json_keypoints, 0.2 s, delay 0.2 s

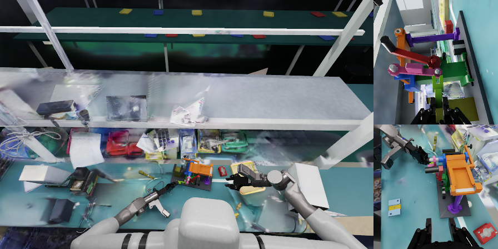R 320 -172 236, 17 76 -63, 97 -24 -3, 29. L 365 119 92, 56 -83 -4, 3 7 -100, 11. Camera -52 57 1192, 63 0 -77, 2 -100 1
{"right": {"points": [298.6, -263.6, 311.4, 296.0, -166.5, 236.9, 343.1, -178.3, 235.6]}, "left": {"points": [297.9, 217.9, 96.9, 365.4, 119.7, 76.1, 364.5, 117.4, 107.2]}}

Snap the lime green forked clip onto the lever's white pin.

{"right": {"points": [298.6, -263.6, 311.3, 295.9, -166.5, 236.9, 343.2, -178.4, 235.6]}, "left": {"points": [301.5, 216.6, 95.9, 369.4, 118.1, 81.7, 368.5, 116.7, 101.6]}}
